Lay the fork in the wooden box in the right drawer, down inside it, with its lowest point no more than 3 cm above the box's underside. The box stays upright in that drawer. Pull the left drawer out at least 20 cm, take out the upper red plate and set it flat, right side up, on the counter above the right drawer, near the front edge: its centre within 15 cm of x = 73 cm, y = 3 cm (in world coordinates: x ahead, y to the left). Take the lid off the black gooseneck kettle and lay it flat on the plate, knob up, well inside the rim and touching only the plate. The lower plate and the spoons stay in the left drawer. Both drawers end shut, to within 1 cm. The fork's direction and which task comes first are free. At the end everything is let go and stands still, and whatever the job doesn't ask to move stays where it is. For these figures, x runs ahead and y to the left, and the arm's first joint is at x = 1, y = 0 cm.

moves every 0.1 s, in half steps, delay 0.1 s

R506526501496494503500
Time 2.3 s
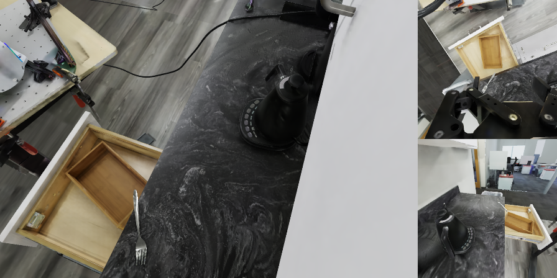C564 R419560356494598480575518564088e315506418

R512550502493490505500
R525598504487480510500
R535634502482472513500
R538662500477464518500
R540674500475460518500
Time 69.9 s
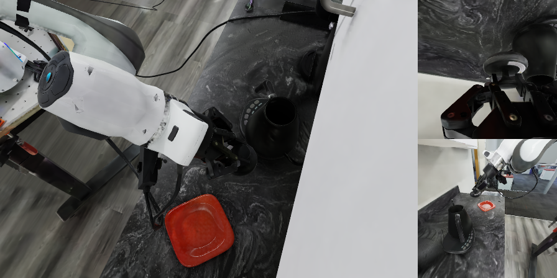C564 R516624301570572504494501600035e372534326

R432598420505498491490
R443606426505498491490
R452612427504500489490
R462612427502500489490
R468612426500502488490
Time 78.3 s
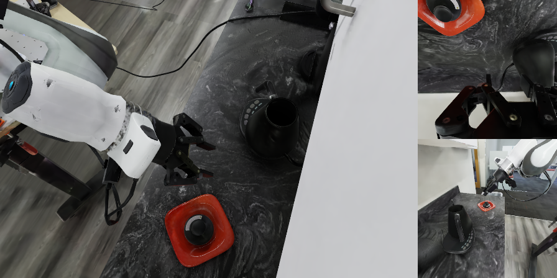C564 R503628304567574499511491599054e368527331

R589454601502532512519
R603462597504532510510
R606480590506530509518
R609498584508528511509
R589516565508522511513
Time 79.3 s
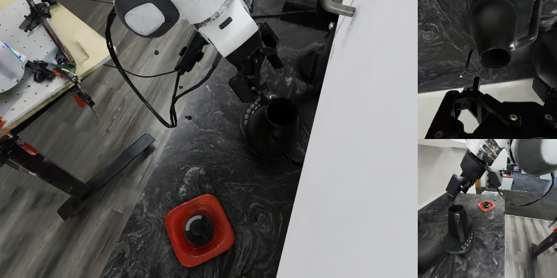C564 R535613336560579486539487591088e395520369

R496548487499500508500
R495546493499500506500
R497540494
R499526496
R502512498
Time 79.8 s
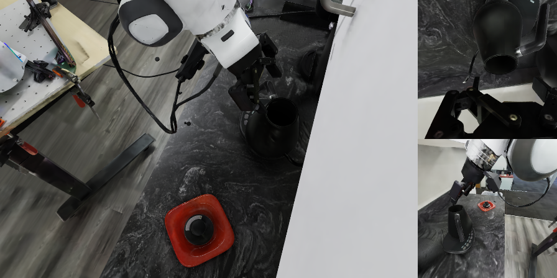C564 R534619334557581486540488591088e397522368

hold
R500494500
R498494500
R498496500
R496496501
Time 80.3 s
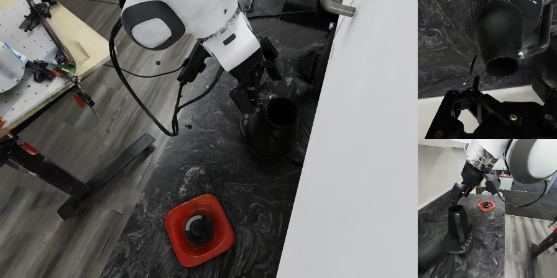C564 R535620334557581485540489591088e397523368

R496496501
R496496501
R496496501
R496498501
R496498501
R496500503
R494500503
R494500503
R494500501
R494500501
R496500501
hold
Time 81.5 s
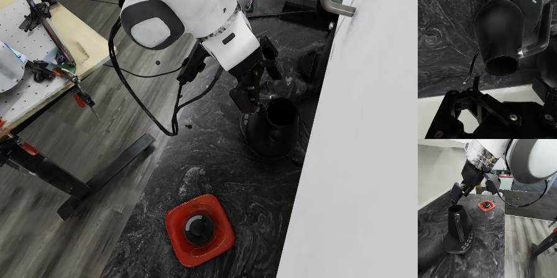C564 R535619334557581485540489591088e397523368

hold
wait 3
R515520495
R531540493
R545556491502500500500
R561566488
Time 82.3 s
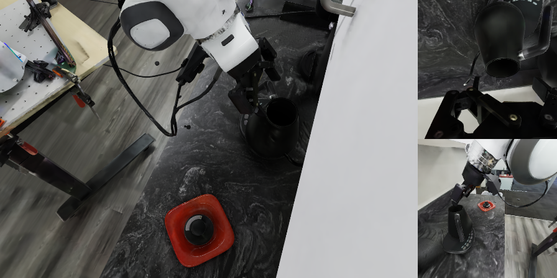C564 R534621334557581485540489591088e398524368

R563560486
R561550486
R555540487
R551534488
R547528488
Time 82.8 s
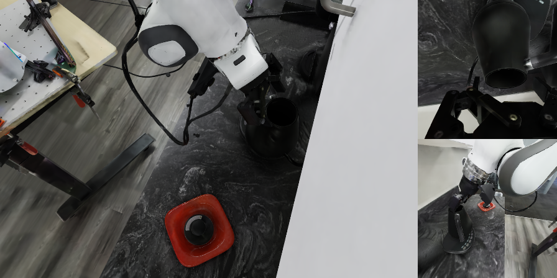C564 R539630333556582486540488591088e403531366

R543526489
R537520490
R531516491
R525512492
R523510492
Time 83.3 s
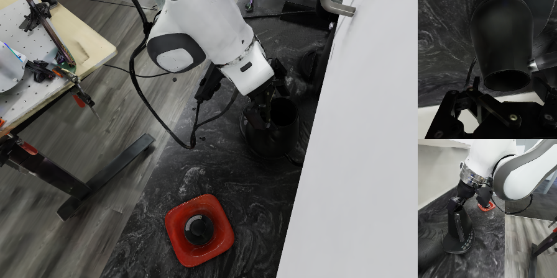C564 R543633332557581486540488591088e406535365

R521508493
R519508495
R513506496500500500460
R508504499500500502460
R502500500500500502460
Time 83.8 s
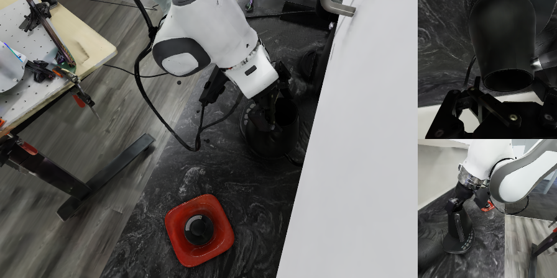C564 R545634332558580486540487591083e407537365

R498500500500500502460
R498492502500500502460
R499486504500500502460
R499482506
R499476508
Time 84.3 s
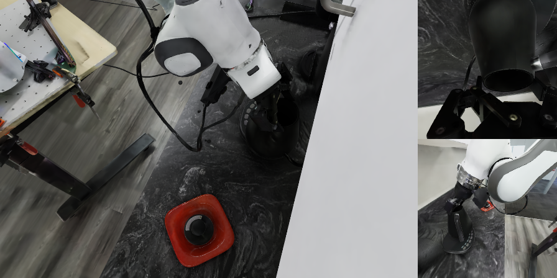C564 R546634332557581486540488591080e408538365

R502472514496502501490
R503468518492502501490
R504466522488504504490
R502464522488504504490
R501464518490506504490
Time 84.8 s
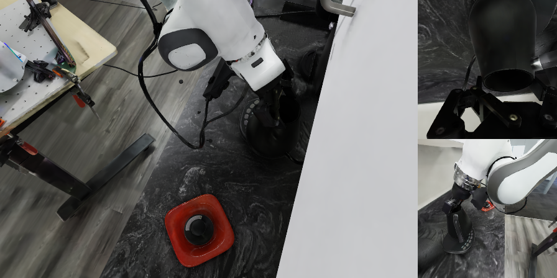C564 R547633333555581482541493591080e409538368

R499464516492506501490
R498464514492506501490
R498462511492506501490
R497464507496504501490
R496466503
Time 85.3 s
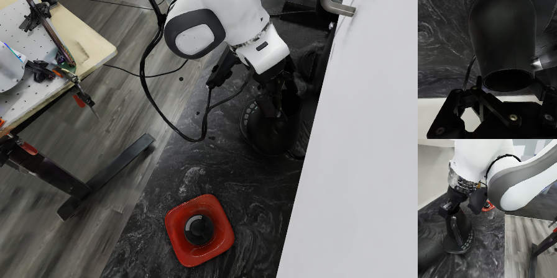C564 R548632337553582476542500591080e410538374

R496466499
R495466495
R495466495
R495468497
R496472499
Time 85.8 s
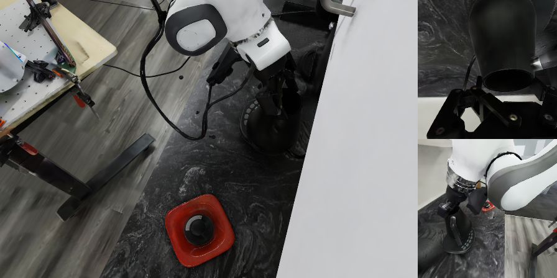C564 R548631337552581475543500590080e410537375

R494484501
R492496503
R492504503
R492508503
R496506503
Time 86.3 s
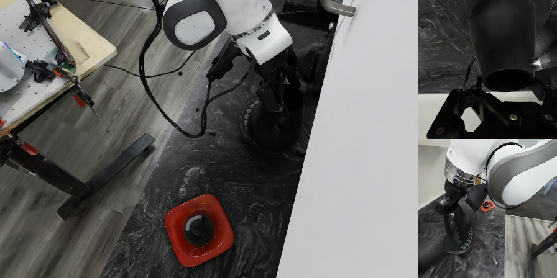C564 R547628337552581474544500590080e409536375

hold
hold
R502496502
R502496502
hold
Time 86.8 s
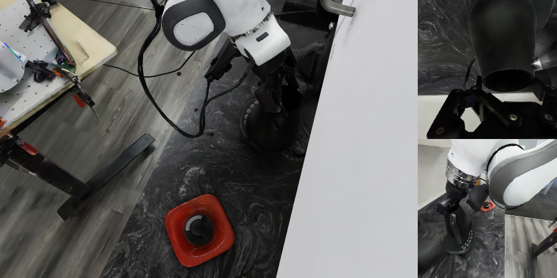C564 R547628337552582475544500590080e409535375

hold
hold
hold
R510502511
R518502523
R526502536
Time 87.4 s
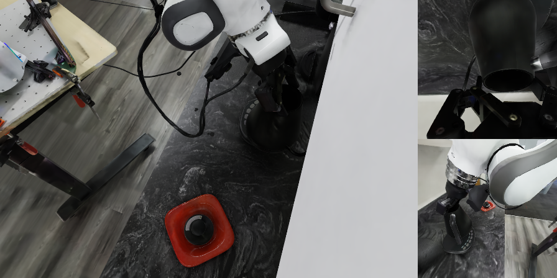C564 R547628337553581475543500590080e409535376

R533502543
R538504545
R541504540
R536508524
R532516513
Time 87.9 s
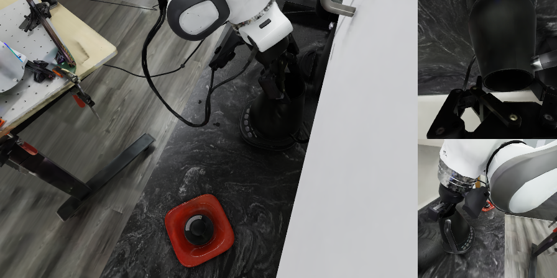C564 R550627346554581477542498591080e409536378

R529522503494504503490
R524524498494504503490
R522524496494504503490
R521522495494502503490
R521520495
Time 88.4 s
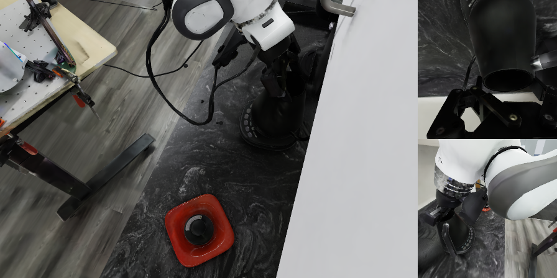C564 R551630348553581477543498590080e411538379

R521518495
R519518495
R519518495
R519518495
R521518495
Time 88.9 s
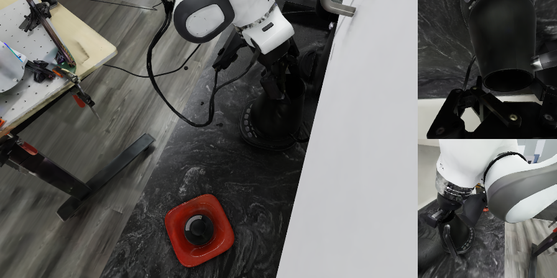C564 R551632348553582477542498591080e411539379

R521520495
R520520497
R520520497
R520520497
R518520497
R518520497
R518520497
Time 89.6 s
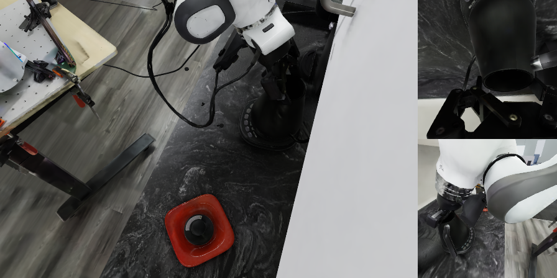C564 R552632348553581476543499590080e412540379

R516520497
R512520498
R506520499
R500518500
hold
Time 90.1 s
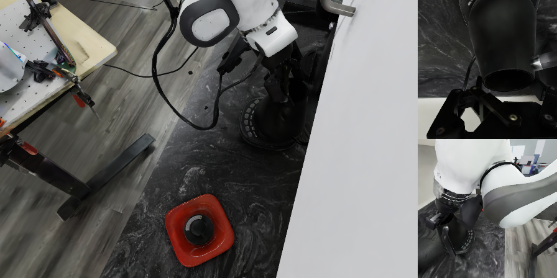C564 R554634347553581474543500590080e413543380

R498504500
R498504500
R498504500
R498504500502502500514
R496504501502502500508
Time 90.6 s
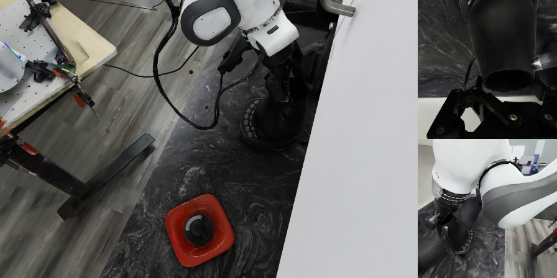C564 R554634347553581474543501590080e413543380

R496504501502500500508
R496504501
R490486504
R483470509
R476458512
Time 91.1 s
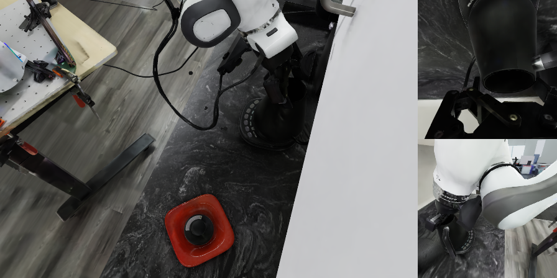C564 R554635347552581474544500590088e413543380

R464450516
R446448515
R427450512
R406450509
R388450506
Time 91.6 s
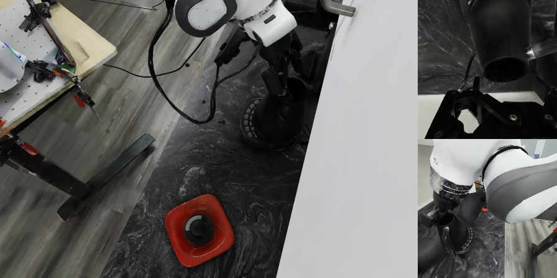C564 R551628348553581474544500590088e410537381

R392456507
R390460510
R396464511
R405468511
R413472512
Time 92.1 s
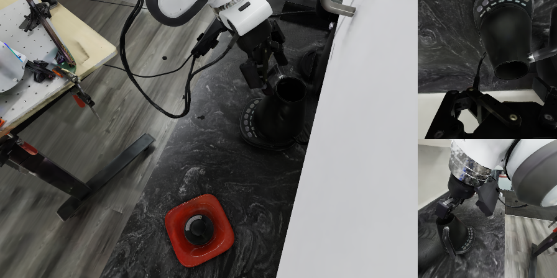C564 R539622347553581474544500590088e402525382

R425476512
R435478513
R443480513
R447482513
R451482512
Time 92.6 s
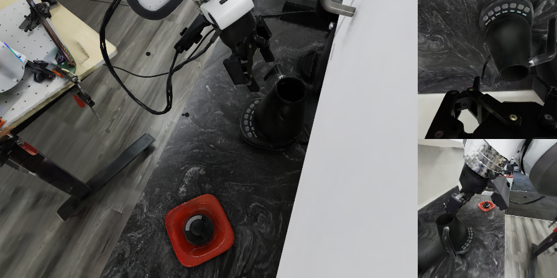C564 R531619347552581474545500590088e397519383

R453484510
R453482510
R457484511
R463486512
R469490511
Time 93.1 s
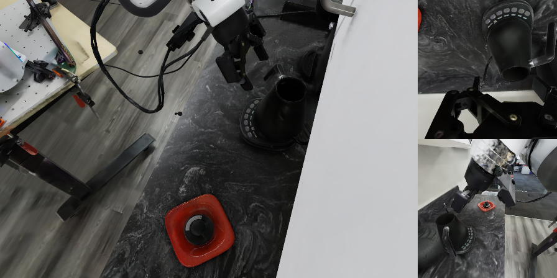C564 R528618347552581474545500589088e394517383

R471492511
R473492510
R475492510
R477492510
R481496507
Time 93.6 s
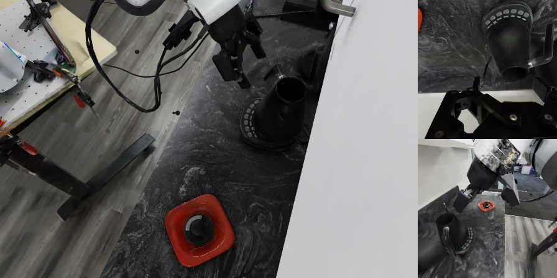C564 R526617348553581474544500590088e393515383

R487500504
R494502501
hold
R504502497
R506502499
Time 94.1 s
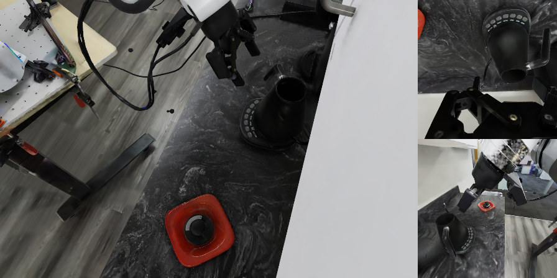C564 R523616349553581475543500590088e390514383

R506502499
R506502499
R506502499
R506502499
R506502499
R506502499
R506502499
R506502497
R506502497
R506500497
R506500497
R504500499
R502500500
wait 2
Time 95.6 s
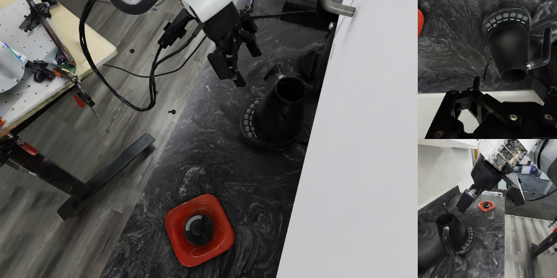C564 R524616349553581475543500590088e391514383

hold
hold
hold
hold
hold
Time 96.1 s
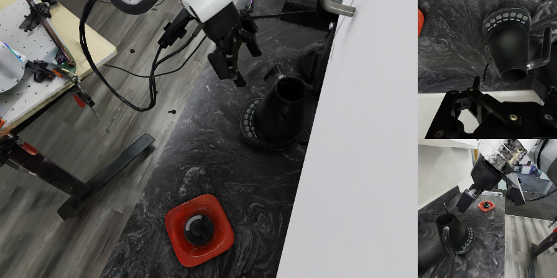C564 R524616349553581475543500590088e391514383

hold
hold
hold
hold
hold
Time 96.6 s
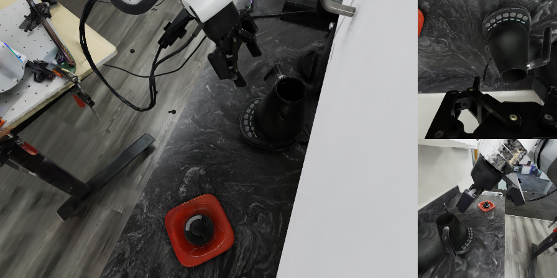C564 R524616349553581475543500590088e391514383

done
